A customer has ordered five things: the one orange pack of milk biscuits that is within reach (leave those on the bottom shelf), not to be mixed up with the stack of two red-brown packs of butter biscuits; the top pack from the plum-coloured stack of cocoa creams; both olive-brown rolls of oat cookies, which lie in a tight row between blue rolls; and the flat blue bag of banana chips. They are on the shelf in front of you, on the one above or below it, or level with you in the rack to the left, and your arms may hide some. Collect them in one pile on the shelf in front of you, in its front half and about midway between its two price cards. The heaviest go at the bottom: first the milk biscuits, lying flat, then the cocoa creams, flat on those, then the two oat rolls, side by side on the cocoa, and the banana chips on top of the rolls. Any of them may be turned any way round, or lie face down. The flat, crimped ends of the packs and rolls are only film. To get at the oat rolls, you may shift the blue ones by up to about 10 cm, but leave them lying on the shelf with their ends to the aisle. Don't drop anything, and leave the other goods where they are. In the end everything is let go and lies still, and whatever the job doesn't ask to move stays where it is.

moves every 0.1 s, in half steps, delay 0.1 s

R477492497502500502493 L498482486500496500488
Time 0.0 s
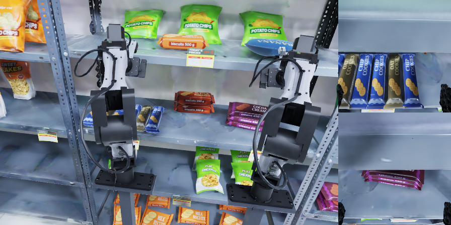C529 R601579454510555583599500488094 L468577471514553584599499484094

R455486493507500505493 L496464470500492500488
R439482491507500507489 L496440468504492502478
R438476483509506509492 L494416470510492503484
R441474479507510511488 L498410484514496502477
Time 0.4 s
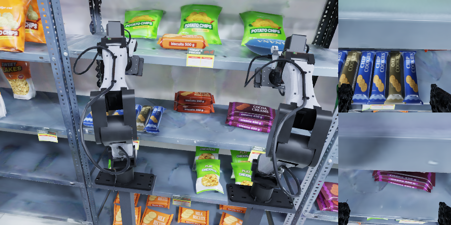C529 R593578455504554584600502494083 L467574469512554583599499486072

R447478478505512511492 L502414496516500502485
R451478478503514512488 L506422513516508502476
R455472479503516512492 L509426527516514502483
R455462479505516511488 L513432543512522503476
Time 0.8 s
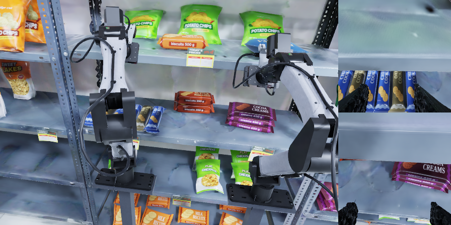C529 R579577453499554584600505498068 L467561468511546588599502487042

R461454480505518509491 L518432550512530503484
R464454484503518510487 L523434556512538501478
R464458488501518508491 L527440557512546501486
R465462496499518506486 L531450557508552499485
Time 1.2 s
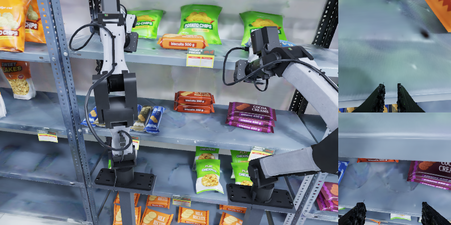C529 R567571450494552585600509501052 L467554478520545587597502476011

R466464498497516504490 L533458556504556498492
R468456502498516504486 L536460552503558496500
R470452504498514502491 L538466552503558496500
R471450510500510500486 L538474548505558493500
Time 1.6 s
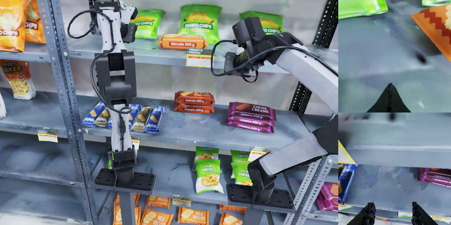C529 R557565451493554584599511501035 L469549491539545580590501456000

R473450513500508498490 L536476548507556491500
R474450519500506496485 L532476545509554489500
R476446521500504496490 L530474545510552487500
R481444526499500494488 L526480519508538487500
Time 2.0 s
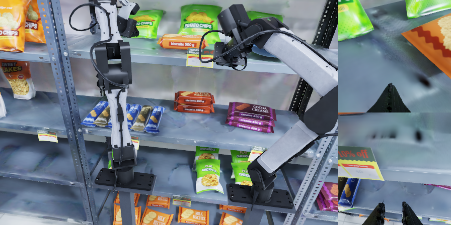C529 R548559455494555583600510501017 L471547503558542570577500436000

R483448530499496492493 L522488495505526489500
R488454538499492490490 L517490478501516492500
R491458541499488488494 L514488480503512494500
R494462547498482486500 L510486483503510494500
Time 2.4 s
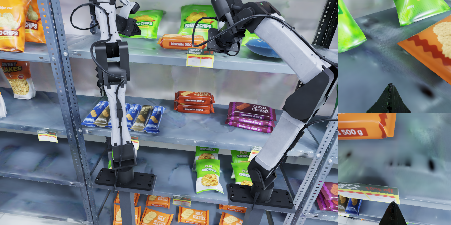C529 R544549462493554584600509503000 L473547506566539564570499429000

R492464549500476486500 L508486485503508496500
R494470553500470486500 L507488487502506496500
R495474555501466488500 L505490491
R497480559501460490500 L503492494
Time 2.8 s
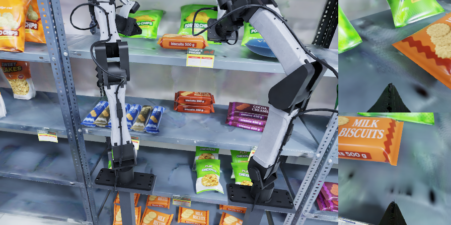C529 R544543472489553584599504510000 L474545505569537562568498426000

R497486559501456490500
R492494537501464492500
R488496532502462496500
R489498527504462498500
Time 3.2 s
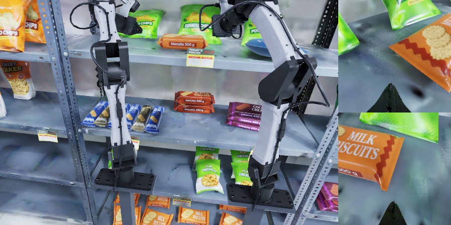C529 R547542482480554582597500524000 L474545504570537562567498426000

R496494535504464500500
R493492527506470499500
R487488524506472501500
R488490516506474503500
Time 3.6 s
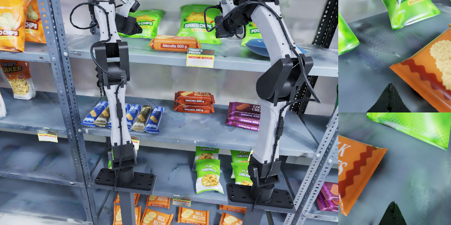C529 R548544486471555578593499536000 L474545504570537562567498426000

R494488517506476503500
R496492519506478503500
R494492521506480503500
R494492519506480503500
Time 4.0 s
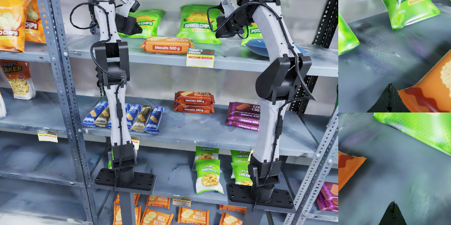C529 R549544488464555575590500543000 L474545504570537562567498426000

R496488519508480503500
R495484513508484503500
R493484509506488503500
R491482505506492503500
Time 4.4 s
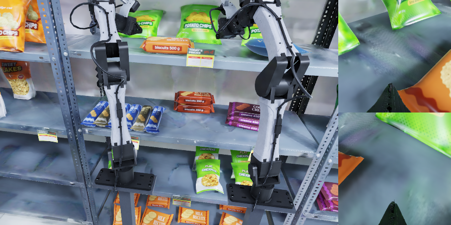C529 R549545491459554573587500549000 L474545504570537562567498426000

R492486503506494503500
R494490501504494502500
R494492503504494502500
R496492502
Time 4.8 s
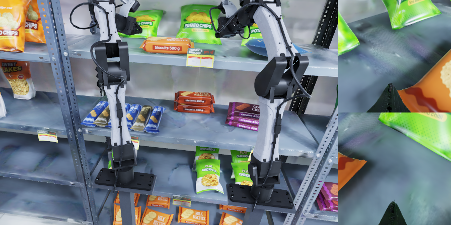C529 R548544491457553573586500550000 L474545504570537562567498426000

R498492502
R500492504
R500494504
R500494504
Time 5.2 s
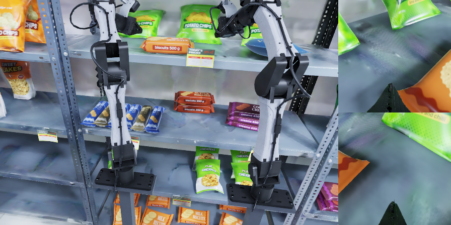C529 R548544491456552573585500552000 L474545504570537562567498426000

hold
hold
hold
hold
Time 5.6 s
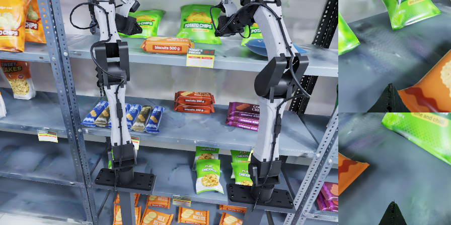C529 R548543491456552573585499552000 L474545504570537562567498426000

hold
R493498479496512502514 L506492501495490489514
R487496457495524505506 L514486502489480479507
R482494436493536507505 L522478501484472470507
R486484415493542509500 L526458499486468467500
R501472411497550512505 L530446498490466465507
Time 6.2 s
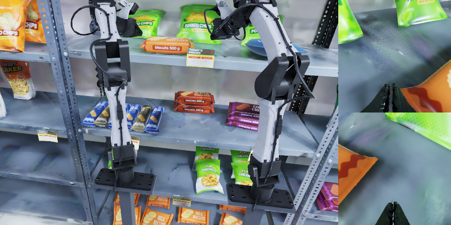C529 R543546487460555573588502547004 L474547505567537565573484434008

R516480413498556514505 L527448503488464463500
R526502418494558517507 L521458506485462461507
R531516424494560519505 L517462508483462460505
R542522429497560525507 L515468508483460460507
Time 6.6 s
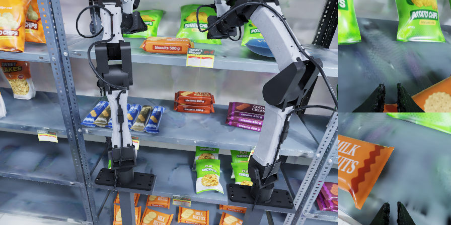C529 R539543473470554578595508531011 L479542504561532572579466449016

R546522432501558528505 L513466507485460459500
R557522439506556534508 L513466505485460461507
R560522444510552535506 L511464505485460461505
R563526452510548537508 L511466505487460461507
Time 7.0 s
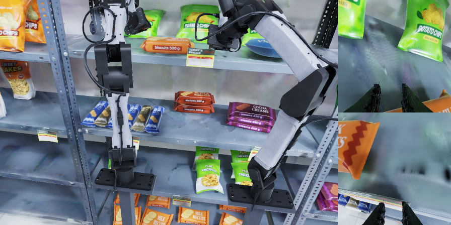C529 R542550463481555582598518510020 L481540505553532579578446469024

R559530459513542539505 L508468503487458459505
R560534467513538539507 L506468501487458459507
R559538471512534537505 L504468502487458461500
R558536479512530537508 L504470502487458461507
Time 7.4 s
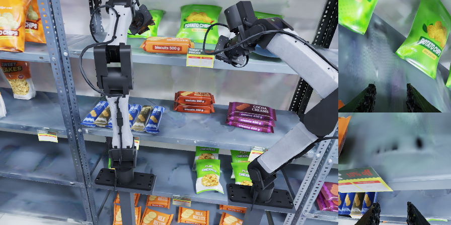C529 R550557456487550585594533495029 L484539506544532584571430490033

R558540483512526537505 L504470500489456461505
R561544489512524535507 L502466498489456459500
R553546488510518535505 L500468496487456459500
R545544493510514535507 L497468494487456459500
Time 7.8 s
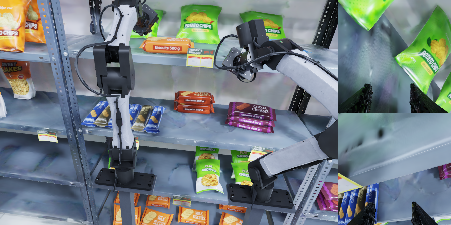C529 R559566453491545589587547485037 L486539507534534587557419509038

R540546495508512535505 L500478500485456459500
R538550499508510533507 L501498506481456458500
R536550500508508533505 L499510512477456458500
R535550504508506533507 L499512510477456458500
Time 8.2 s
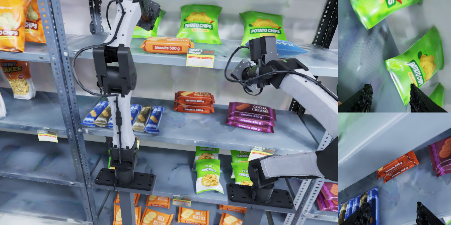C529 R568574453493542591577559478046 L487535506525535590537411524038

R531548504508504533505 L499506506479456460500
R527548509506504532506 L501512508480460464500
R523548509506504532500 L500518514478464470500
R524548513506506532500 L499534526476474481500
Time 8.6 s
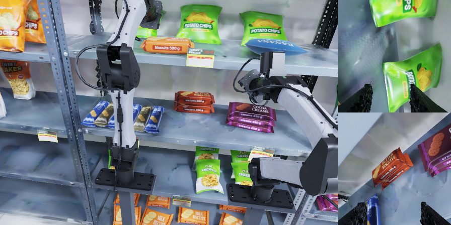C529 R577583455495539592567570473053 L488535507516541590515409538038

R526550515506508532500 L500548534475482491500
R528548519508510531500 L499558528474490499500
R529546521508512531500 L500560516474492503500
R529544525508514533500 L498552504478494503500
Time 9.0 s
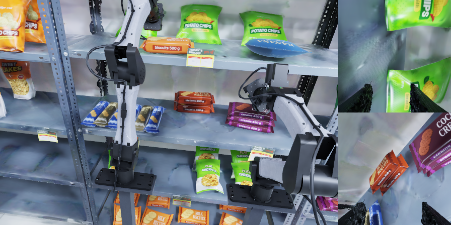C529 R584592457497539592554578469054 L489541512512550586507413550038

R531546526506516534500 L498548498480496502500
R534550530506520534500 L498532498486496504500
R534550530506522536500 L500524502490498503500
R536548530508524535500 L499530494486496504500
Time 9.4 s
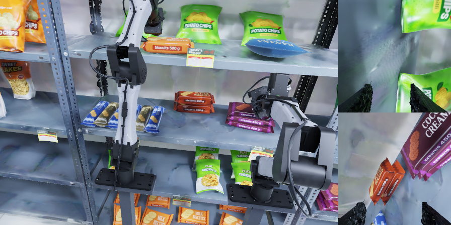C529 R590601462500538592539585465054 L489546512511556582507417556038

R540544531509528537500 L495536489482494504500
R540542531510530537500 L492542481478492505500
R542542533512532537500 L487546473476492505500
R544542531512534537500 L484548468477490507500
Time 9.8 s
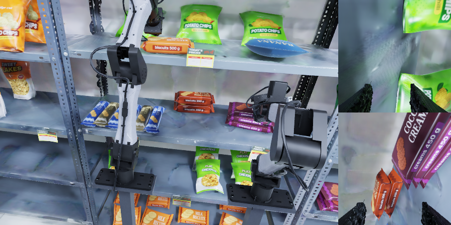C529 R595611467504540592519590460054 L489546511510557582505418557038

R548538529514536537500 L481548460477490507500
R536514518515530524500 L478548452475488507500
R525500507514522514500 L473550447475488507500
R516490498511516507500 L475552447473488507500
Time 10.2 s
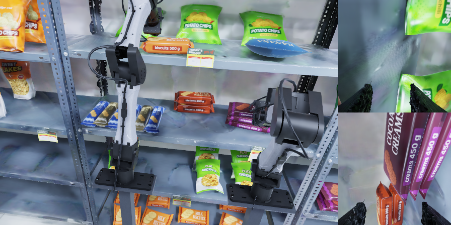C529 R600618472509539592500592461054 L487545509509557582503418557038

R511496495506512503500 L475554443473488507500
R509506491502510504500 L481548460477490507500
R507510489500508502500 L487542475481492506500
R505510491498506502500 L492542483481494508500
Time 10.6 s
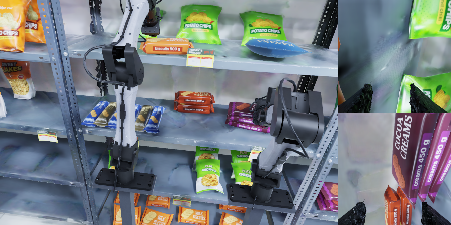C529 R601616473512536593497593464054 L486545505507557582500418557038

R503504494 L493536489485496508500
R502496496 L493532495487496508500
R500496498 L494530497489496507500
L496528498491496507500
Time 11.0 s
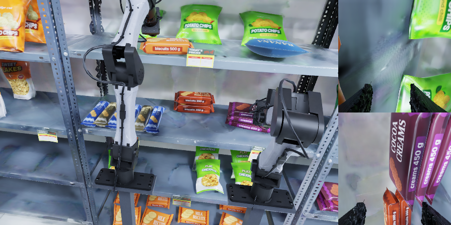C529 R602617472514536592496593464054 L485545505507557582500418558038

R498504498 L498524504493496507500
R498504498 L499520508495496505500
R498504498 L497520508495496505500
R498504498 L497520508495496505500
R498504498 L499520508495496505500
R500504498 L499520508495496505500
R500504498 L499520508495496505500
R498504498 L497520506495496505500
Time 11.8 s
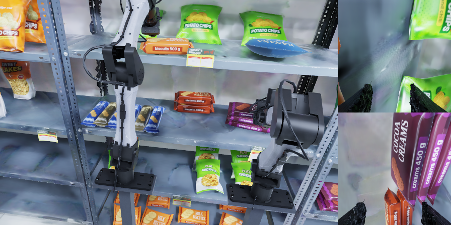C529 R602617472514535592496593465054 L485545505505557582500418557038

R498504500 L497518506495496505500
L500518504494498503500
L502516502494500503500
L504516500494502501500
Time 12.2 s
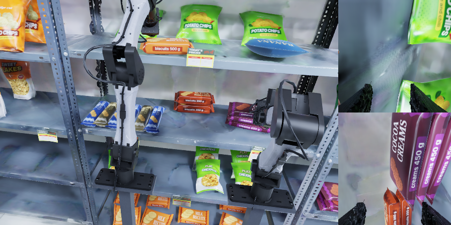C529 R602617472514536592495593464054 L484546506503557582499418557038

L504516498494502501500
L504516498494502501500
L503514496494502501500
L503512494494502501500
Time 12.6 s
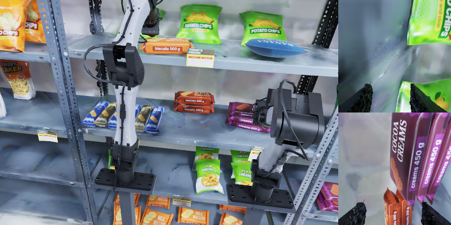C529 R602617472514536592495593464054 L484546507502557582499418557038

L503510492494502501500
L503510494494502501500
L503510494
L503510494
L503510494
L503508494
L503508494
L503508494
L503508494
L501508494
L503508494
L501508494
R503500522500502500500 L499518488488502501500
R505500544500506500500 L496530484482502504500
R510492565502508500500 L491536475478502505500
R518464582512510497500 L488542467476502505500
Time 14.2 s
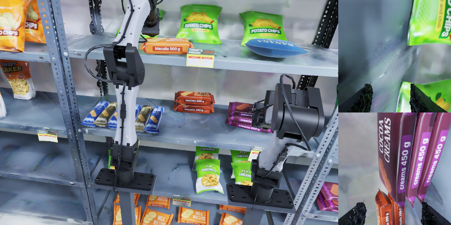C529 R602623473513543589494590457054 L484546507502557582499418557038

R525444590517514494494 L483544458476500505500
R525446588517514494494 L479546446474498505500
R520454586515514494493 L476544436476498505500
R522458584514514496500 L474544433476498505500
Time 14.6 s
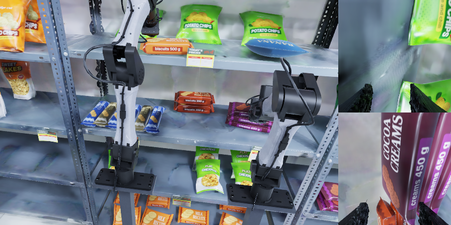C529 R603623485516543589493590457048 L484546506502557582499418558038

R522462584514514496500 L478528454486498504500
R524462584514514496500 L485512480494498503500
R524464582514512496500 L490500503502500502500
R524466582512510497500 L494488515510500501500
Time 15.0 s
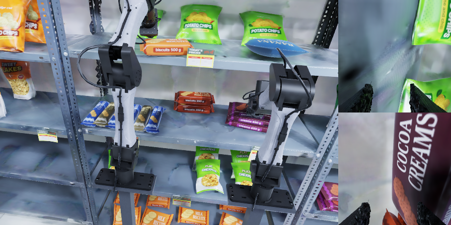C529 R605623497520543588492590458046 L483546502502557582498418557038

R526468581512508497500 L495470523518500498500
R526470581510506497500 L495454527526500497500
R526476580510506497500 L492436513528500501500
R527478577508506497500 L490424499531500502500
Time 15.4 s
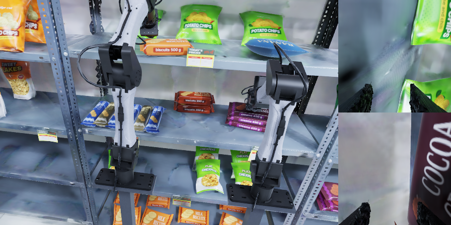C529 R608621509521541589492591460046 L483546503502557582498418557038

R527488573502506500500 L484410486533500504500
R527494571498504500500 L481396474537498506500
R521516558486504504500 L480394454537498506500
R519536542476504505500 L480394438539498503500
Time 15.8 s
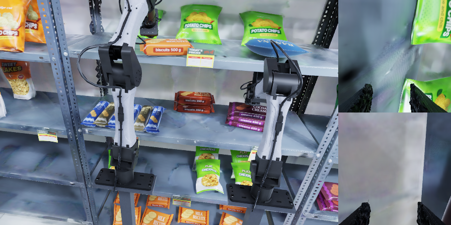C529 R610620521521539589492592461046 L483546502502557582500418557038

R517550522471504508500 L479396424538496501500
R513556510471504508500 L476400418536496500500
R512556501473504507500 L481410422534496500505
R512556499475504507500 L484414431536496498505
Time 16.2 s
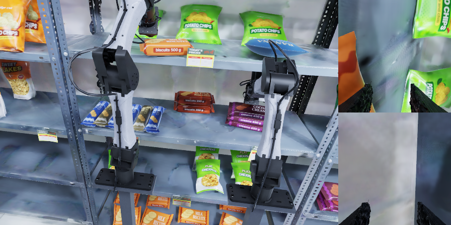C529 R611626526520549585490587452046 L484543491503556583503417556039

R512544497480504504500 L488418435536496496512
R509542493484504504500 L490412437537496493510
R509540489484504504500 L490412437537498491515
R509540489486504504500 L492416436537496490510
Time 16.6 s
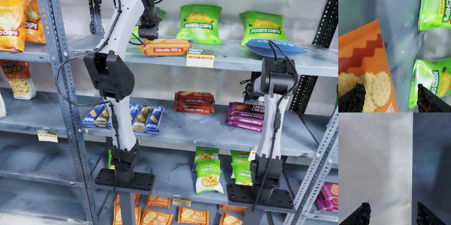C529 R611627527520552583489585449046 L486542481504556583508417555054

R509540489486504504500 L490418437537496488515
R509540489486504502500 L492420436535496486510
R509538489486502502500 L485424458535492486505
R507538487486502502500 L484428464532492484510
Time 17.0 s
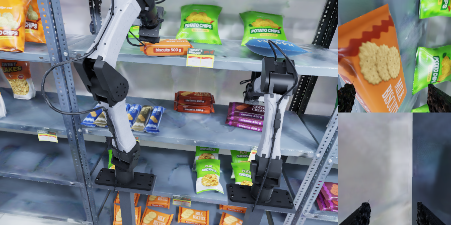C529 R611627527520552583488585449046 L489540471508554584512416553071

R505534487488502501500 L482426468532490484510
R503532488488502501500 L486424465534492482506
R503530488488500501500 L481420474534490482500
R503530488488500501500 L475418477536488480509
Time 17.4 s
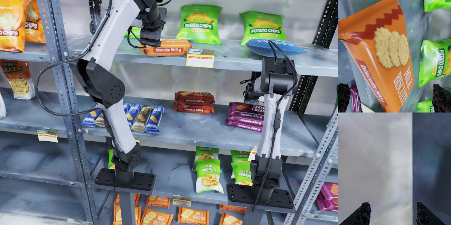C529 R612627527520553582487585449045 L491541465510555583515417553080

R502528486490500499500 L474420481534488478509
R502528486490500499500 L478418481534490478505
R502528486490500499500 L478418481535490476500
R500528486490500499500 L477414479535490476500
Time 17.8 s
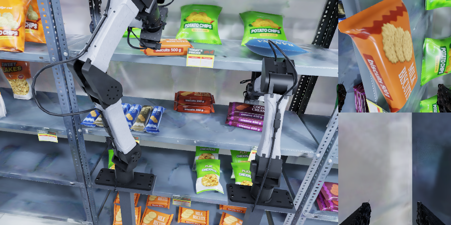C529 R612627527520553582487585449045 L492541462509555583517417553089

R500528486490500499500 L475412479535490474500
R500528486490500501500 L472416483535488474500
R502528486490500499500 L473416491535488472500
R500528486490500499500 L471416495535488472500
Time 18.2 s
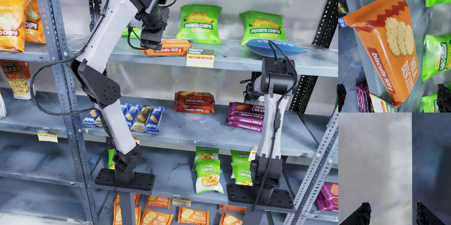C529 R612627527520553582487585449045 L492541460510554583518417552089

R500528486490500499500 L473420497533488472500
R502528486490500499500 L476420499531488474500
R502528486490500499500 L476422499531490474500
R502528486490500501500 L480426500529492474500
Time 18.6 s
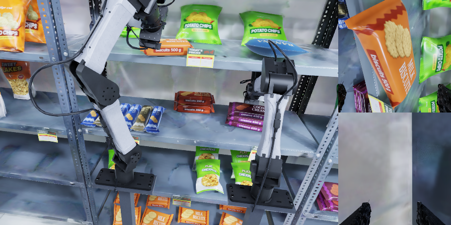C529 R612627527520553582487585449045 L491539459509552585516415551089

R502528486490500499500 L488438503525494477500
R500528486490500499500 L503450510522496481500
R500528486490500499500 L512464519514498486500
R502528486490500499500 L518478518509500491500
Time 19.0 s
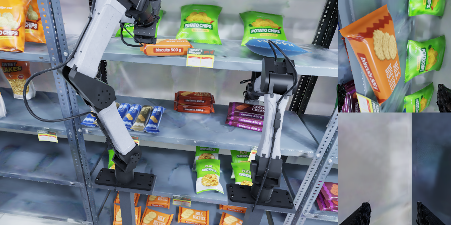C529 R612627527520553582487585449045 L487533457510544589509410543089

R502528486490500499500 L516484514507502493500
R500528486490500501500 L509490507505502495500
R500528486490500499500 L507496505
R502528486490500499500 L507506505
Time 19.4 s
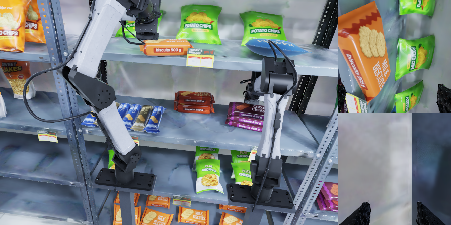C529 R612627527520553582487585449045 L488529458512539591504408538089

R500528486490500499500 L506510503
R500528486490500501500 L504510500
R502528486490500501500 L504510500497502504500
R500528486490500499500 L502510500
